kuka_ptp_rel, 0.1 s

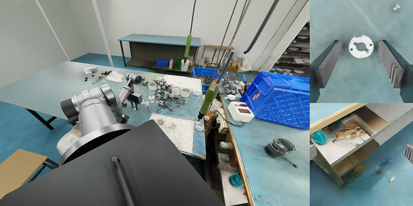R joints 65 -69 -69 -138 27 65 2, 398 -405 113, 78 -2 -63, -1 -100 1, 92. L joints -94 -62 55 -100 -23 118 3, 334 699 12, 1 0 -100, 43 -90 0, 39. Torso joints 649. Base. Head 57 43. Camera 112 48 677, 41 61 -67, 83 -56 0

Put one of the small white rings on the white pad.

L: PTP_REL {A1 0.03, A2 -0.12, A3 -0.01, A4 -0.21, A5 0.05, A6 -0.03, A7 0.00}
L: GRIP(26.9)
